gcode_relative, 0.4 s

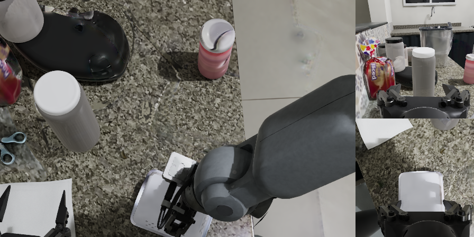R 292 -7 59, 8 24 -97, 92 -40 -3, 89. L 295 217 210, 95 -14 -28, -14 -99 -1, 89. Camera 113 -1 1072, 32 -2 -95, -5 -100 0

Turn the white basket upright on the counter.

T1 G91 G1 X-0.1 Y-0.4 Z-1.7 A-0.2 B-0.8 C0.1 S89.3
